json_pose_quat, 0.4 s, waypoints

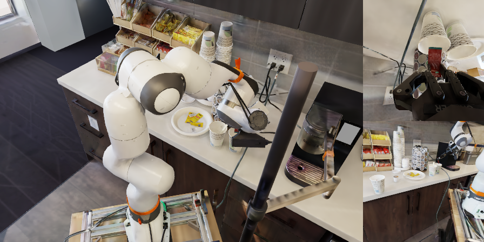R 275 -468 175, 71 -17 -69, 24 97 0, 30. Camera -578 -31 1022, 73 -14 -67, -19 -98 0
{"arm": {"position": [0.275, -0.468, 0.175], "rotation": [0.393, 0.110, 0.912, -0.046], "gripper": 0.030}}

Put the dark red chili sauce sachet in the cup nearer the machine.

{"arm": {"position": [0.279, -0.470, 0.126], "rotation": [0.388, 0.114, 0.913, -0.047], "gripper": 0.000}}
